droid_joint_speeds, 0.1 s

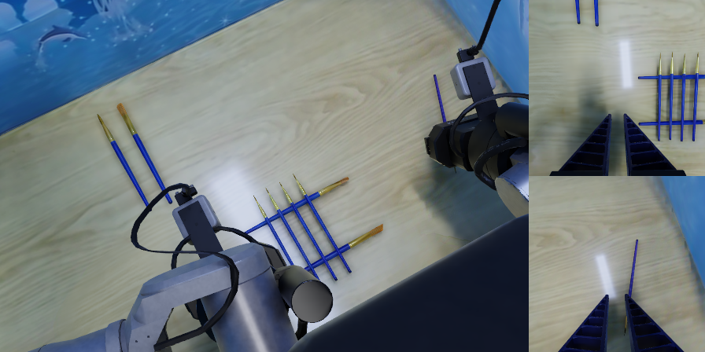R joints 15 -26 -4 -127 -17 70 -70, 312 -357 58, 57 -11 -81, -20 -98 0, 23. L joints -56 29 -74 -120 32 96 -8, 274 10 79, 34 -5 -94, 0 -100 5, 18. Camera 149 30 874, 26 -14 -95, -48 -88 0

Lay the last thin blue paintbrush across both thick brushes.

[-0.40, -0.03, -0.09, 0.35, -0.12, 0.37, 0.12, 0.79, 0.02, 0.12, -0.04, -0.09, 0.00, 0.04, 0.02, 0.83]
